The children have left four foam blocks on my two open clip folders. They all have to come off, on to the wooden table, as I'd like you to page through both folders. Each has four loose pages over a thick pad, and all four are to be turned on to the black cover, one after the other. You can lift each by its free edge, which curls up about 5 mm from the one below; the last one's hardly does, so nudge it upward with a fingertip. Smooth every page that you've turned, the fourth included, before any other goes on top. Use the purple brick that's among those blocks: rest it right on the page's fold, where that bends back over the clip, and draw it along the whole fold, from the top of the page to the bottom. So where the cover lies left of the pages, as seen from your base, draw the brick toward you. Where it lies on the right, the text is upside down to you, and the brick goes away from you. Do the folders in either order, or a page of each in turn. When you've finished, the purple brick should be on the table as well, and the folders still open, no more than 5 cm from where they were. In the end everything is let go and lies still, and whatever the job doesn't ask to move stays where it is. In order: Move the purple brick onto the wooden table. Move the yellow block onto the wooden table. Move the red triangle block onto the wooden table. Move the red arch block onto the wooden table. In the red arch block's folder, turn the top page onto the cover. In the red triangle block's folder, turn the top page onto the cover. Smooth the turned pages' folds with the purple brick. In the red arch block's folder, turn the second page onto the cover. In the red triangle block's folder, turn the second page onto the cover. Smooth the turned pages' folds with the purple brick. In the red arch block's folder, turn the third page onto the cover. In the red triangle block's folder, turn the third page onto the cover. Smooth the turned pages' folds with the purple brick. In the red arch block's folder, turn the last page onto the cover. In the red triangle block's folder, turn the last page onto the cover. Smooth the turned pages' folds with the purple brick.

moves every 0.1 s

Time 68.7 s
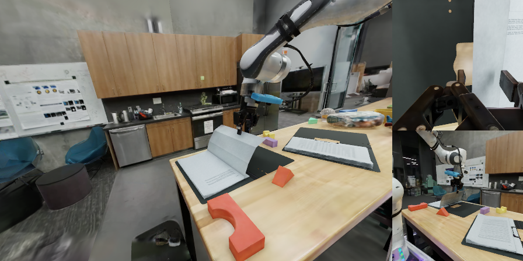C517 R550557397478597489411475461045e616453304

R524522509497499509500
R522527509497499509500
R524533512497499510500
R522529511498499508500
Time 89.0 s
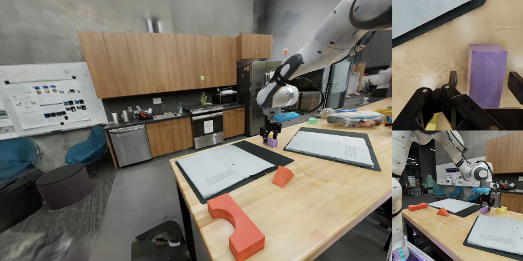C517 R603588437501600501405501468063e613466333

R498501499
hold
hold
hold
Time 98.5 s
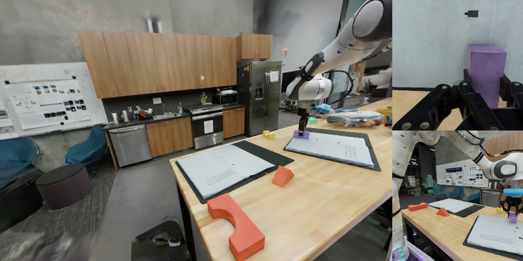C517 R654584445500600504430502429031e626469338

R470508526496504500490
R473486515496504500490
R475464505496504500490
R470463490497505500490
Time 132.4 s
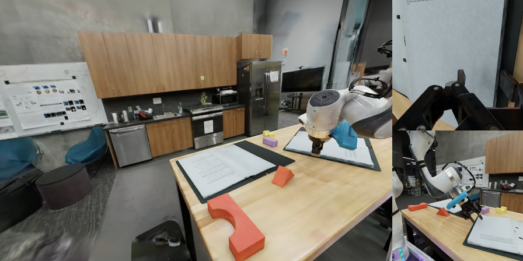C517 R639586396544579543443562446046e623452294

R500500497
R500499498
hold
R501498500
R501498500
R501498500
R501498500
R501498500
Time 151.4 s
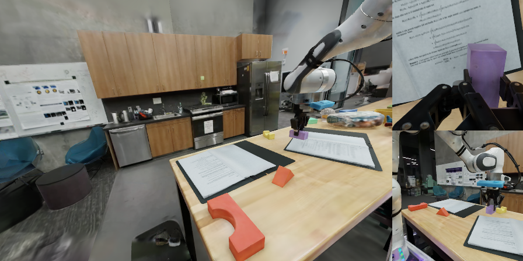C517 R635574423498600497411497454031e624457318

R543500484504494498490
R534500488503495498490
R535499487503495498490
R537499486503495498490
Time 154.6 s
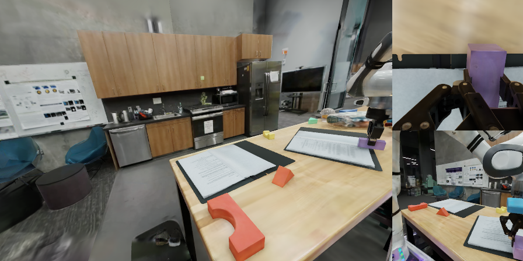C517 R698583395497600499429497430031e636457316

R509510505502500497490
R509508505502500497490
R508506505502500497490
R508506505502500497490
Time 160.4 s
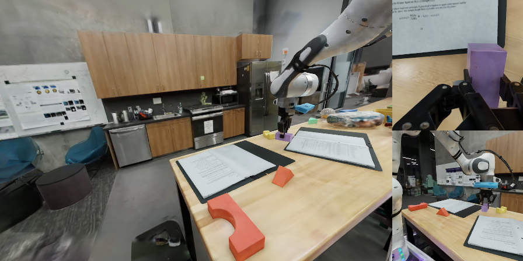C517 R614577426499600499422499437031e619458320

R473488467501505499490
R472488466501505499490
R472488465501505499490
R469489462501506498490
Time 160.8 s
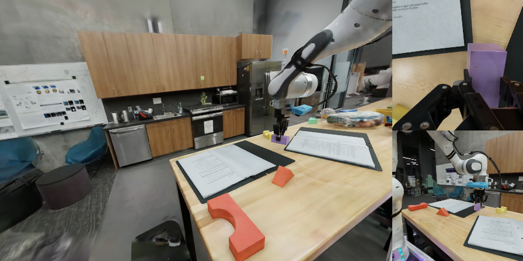C517 R605577418498600499421498439031e620456314

R475489467502505498490
R473489466502505498490
R472489465502506499490
R469489462501506499490
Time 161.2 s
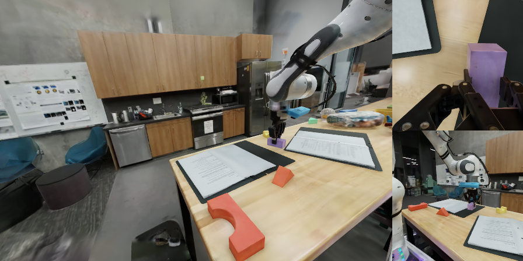C517 R595577410499600499419498442031e620455310

R476489468501505498490
R475489468502505498490
R474489467502505498490
R470490464502506498490
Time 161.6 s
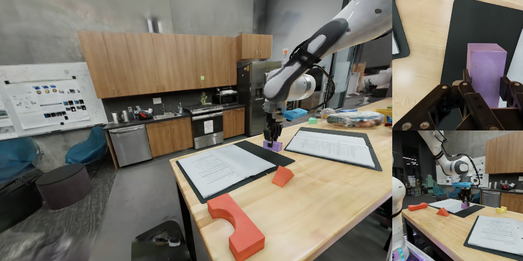C517 R586577402499600498417498444031e620453305

R476490470502505499490
R475490469502505499490
R475490468502506499490
R471490465502506498490
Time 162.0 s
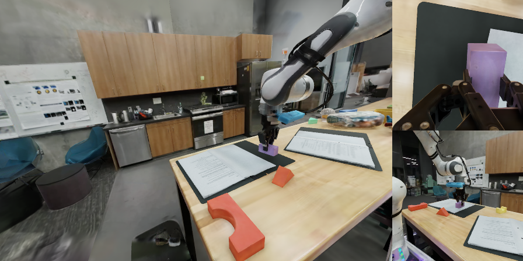C517 R577578394499600499415498447031e620453302

R476490470502505498490
R475490469502505499490
R475491469502506499490
R472491466502506499490
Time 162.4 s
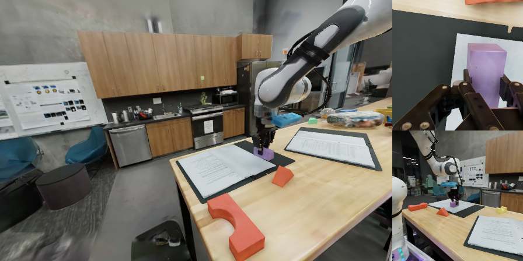C517 R567578386499600499414498449031e620452299

R477491471502505499490
R475491470502506499490
R474491469502506499490
R470491466502507499490
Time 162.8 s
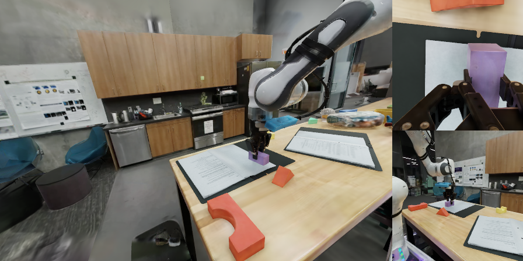C517 R558578379500600499413499452031e619452297

R477491471502506500490
R476491470501506500490
R475492469501506500490
R472492468501506500490
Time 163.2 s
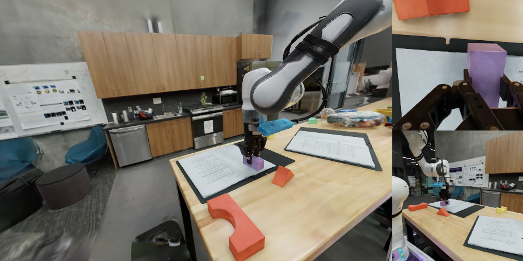C517 R549578371500600499411499454031e618452296

R476492472501506500490
R480498476501506500490
R485503480501505500490
R488506483501505499490
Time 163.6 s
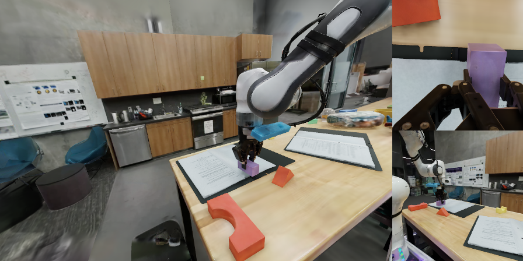C517 R543579365499600500410499456031e616452295

R489507485501505499490
R492505489501504499490
R496504493501504499490
R499504496501503499490
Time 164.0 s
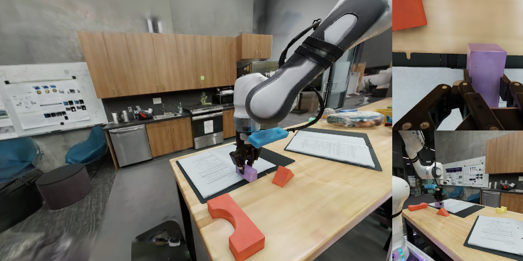C517 R540582362499600499410499457031e615452297

R500504497501503499490
R501505497501503499490
R501505497501503499490
R502506497
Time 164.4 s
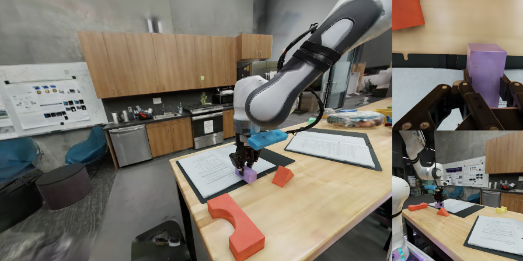C517 R540584362499600500409499458031e614453298

R502505497
R502505496
R502505496
R502504496
R502504496
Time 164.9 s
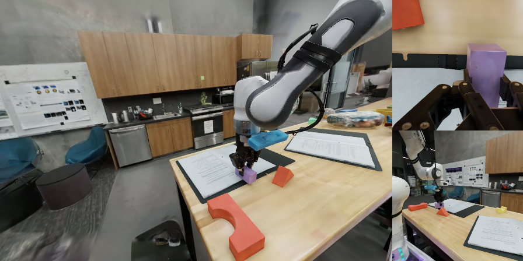C517 R539584362499600500409499458031e614453298

R502504496
R502504497
R503504497
R503504497
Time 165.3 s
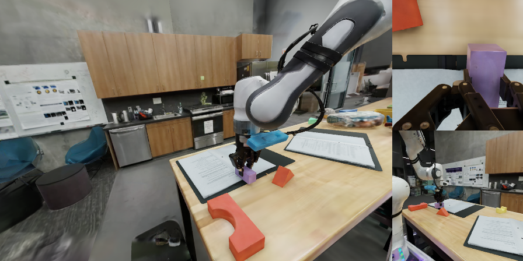C517 R539584362499600500409499459031e613453298

R503504497
R503504497
R503504497
R503504497
R497504510
R491504524
R485503537
R481504547
R480506552
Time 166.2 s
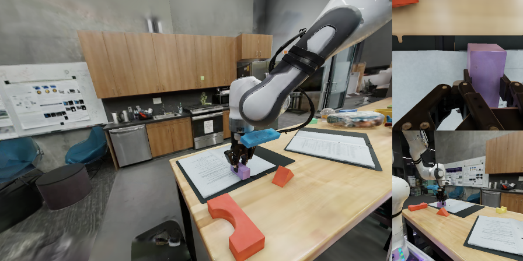C517 R535584370498600501408498460031e610454303

R480506554
R481506554499499497490
R481505554499498497490
R482505554498498497490
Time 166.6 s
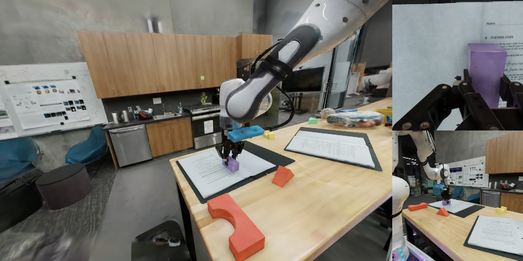C517 R529584383497600502408498462031e604458312

R482505554498497497490
R482505554498497497490
R482505554498497497490
R482505554498497497490
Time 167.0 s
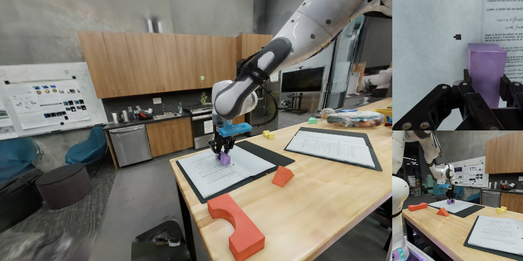C517 R523584396497600502408498462031e598463320

R482505554499497497490
R481505554499497497490
R481505554499497497490
R482505553499497497490
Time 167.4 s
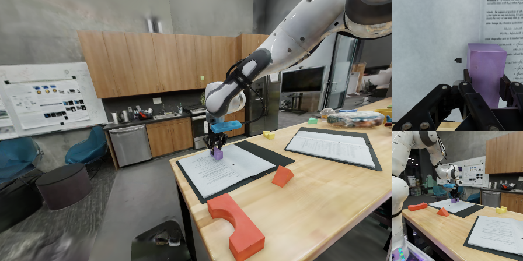C517 R517584410497600502408498462031e593470329

R482505553499497497490
R484505549499497497490
R486505545499497497490
R487505542499497497490
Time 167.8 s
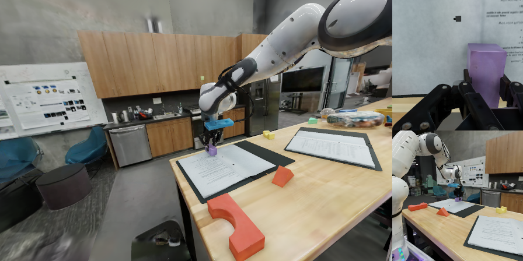C517 R512584421497600502408498462031e588478336

R488505541499497497490
R498483532499497497490
R508461523499498497490
R526460516499498497490
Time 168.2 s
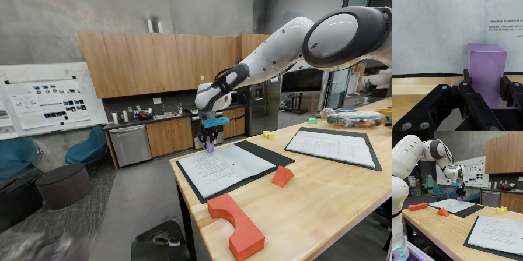C517 R510582429498600501408498462031e586483340

R540462510500498497490
R550468506
R545475499499498498490
R548479495
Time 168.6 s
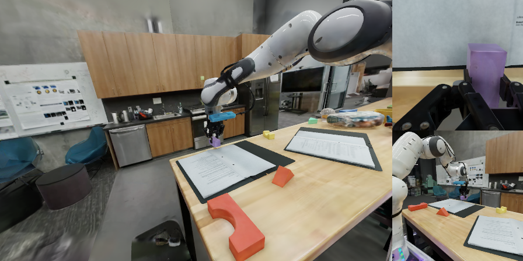C517 R521578434499600501407500463031e590480340

R549481493
R553482493500499499490
R544482493
R545482493
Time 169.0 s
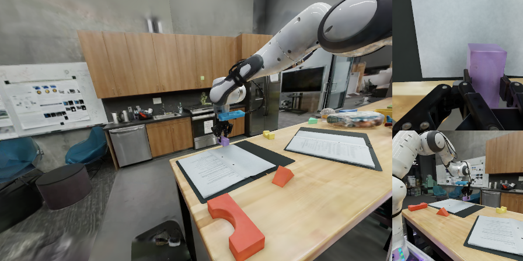C517 R533578434501600500407501464031e595476339

R546482493
R550483493
R542483493
R544483493500499502490
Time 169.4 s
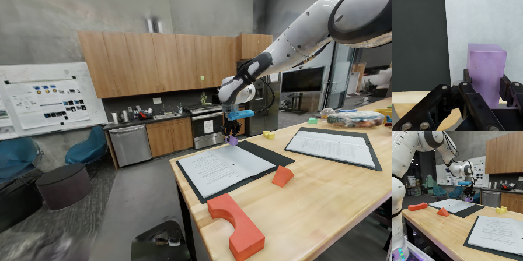C517 R546579435501600500407502464031e600472337

R545483493
R549483494
R541482493
R541482494500499501490
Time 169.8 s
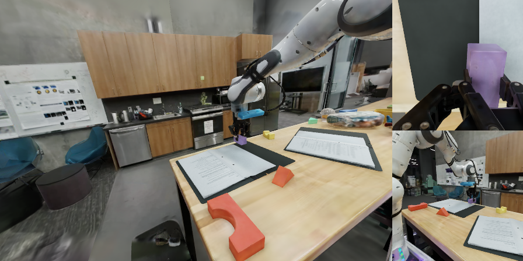C517 R559579436501600500406501465031e604469335

R542483494
R546483494
R539483494501499502490
R541483495
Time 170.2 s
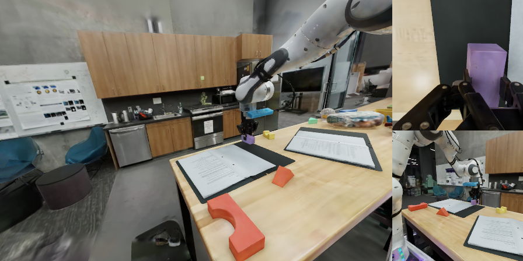C517 R571579436502600500406502466031e608467333

R542483495
R546484495501499502490
R538484495
R539484495
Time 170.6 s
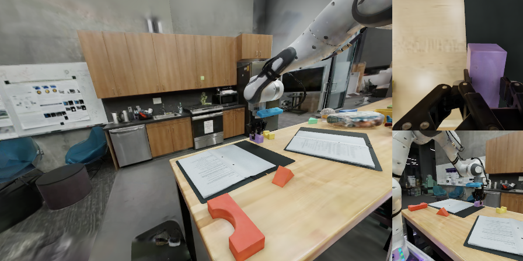C517 R583580437502600500406502467031e612466332

R540484495
R544485495501499502490
R537484495
R530492495
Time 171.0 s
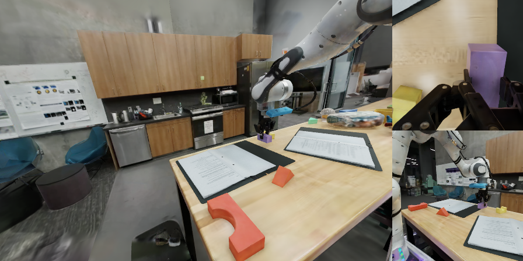C517 R596581437502600500405502468031e615465331

R522498495
R516503495
R514503496
R512502498
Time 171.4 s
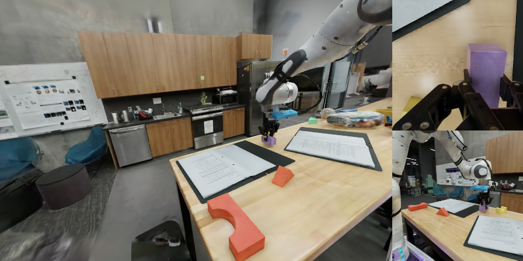C517 R601585436501600500405501468031e616465332

R510500500
R507496501
R504495501
R503495501
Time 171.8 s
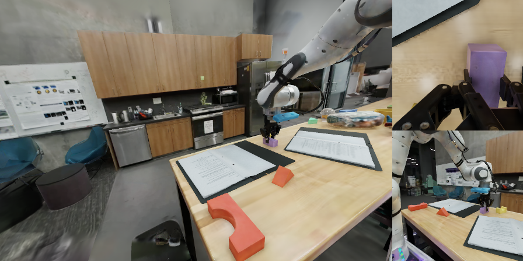C517 R602588436501600500405501468031e616465333

R502496500
R502498500
R502499500
R502498500
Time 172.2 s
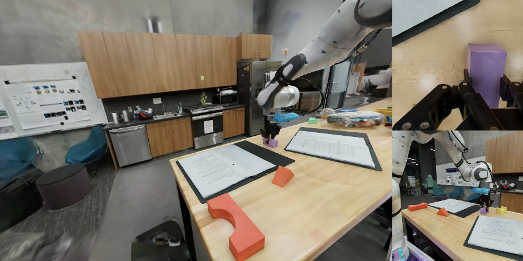C517 R602588436501600500405501468031e616466333

R502498500
R502497500
R502497500
R502497501
R502497501
R502497500
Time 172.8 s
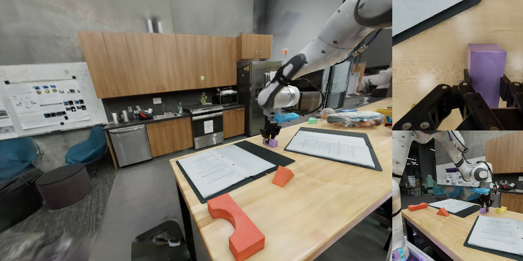C517 R603588436500600501406500467031e616466333

R501497500
R501497500
R501497500
R501497500
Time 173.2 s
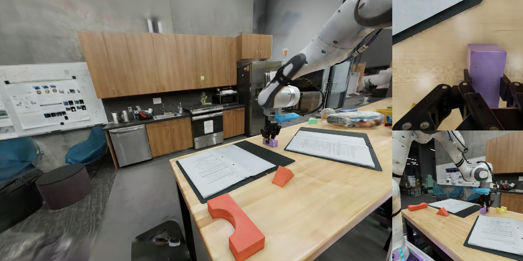C517 R603588436500600501406500466031e616466333

R501497500
R501498500
R501497499500501500514
R501497499500501500514
R500473499500501500514
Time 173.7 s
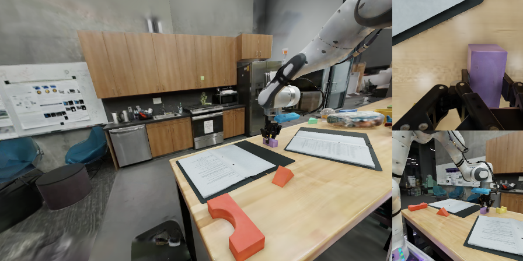C517 R603588436500600501406500467041e616465332

R498449498500501500508
R486443490500500498500
R475446482500500496500
R465457476500500494500
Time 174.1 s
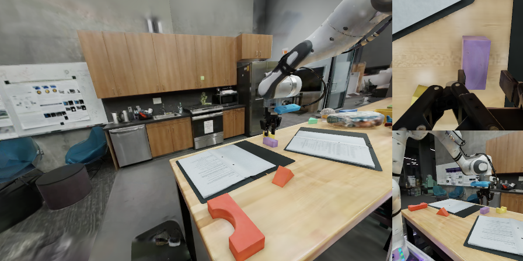C517 R600575436500600503406501466045e617462326

R459475470500501492500
R457488467501501491500
R459496466501502491500
R470498472501502492500
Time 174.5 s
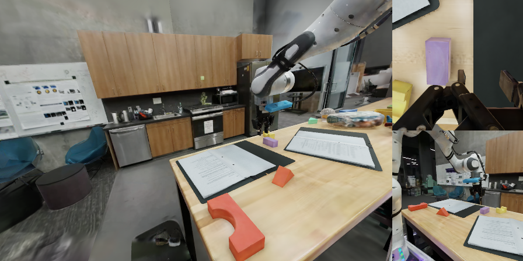C517 R587571428506600504407507464045e615459321

R471497474502502493500
R471496474502502492500
R466495473503502492500
R471495476503502493500
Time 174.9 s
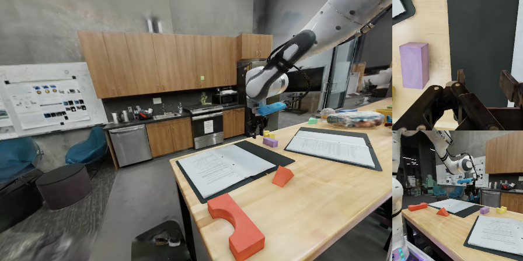C517 R577572422511599505408512464045e613458318

R469494475503502493500
R469494474503502492500
R466494473503502491500
R473494476503502492500
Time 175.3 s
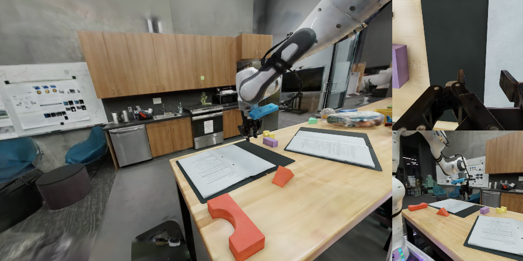C517 R566572415516598508409517463045e610458316

R472494476503502492500
R471494476503503492500
R467494474503503491500
R472494479503503492500
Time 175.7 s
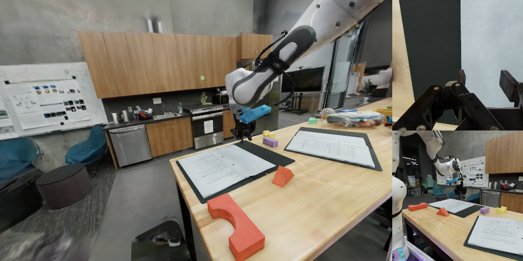C517 R556572408521597510410523463045e608458315

R470494480504502492500
R468494482504502491500
R464495481504502491500
R468496485504503492500
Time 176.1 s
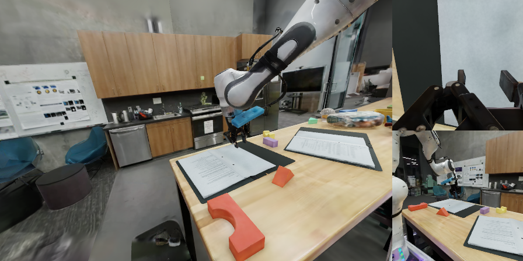C517 R547572400525596512412528462045e605458314

R466497486504503492500
R465497485504503491500
R461497484504503490500
R466497487504502492500
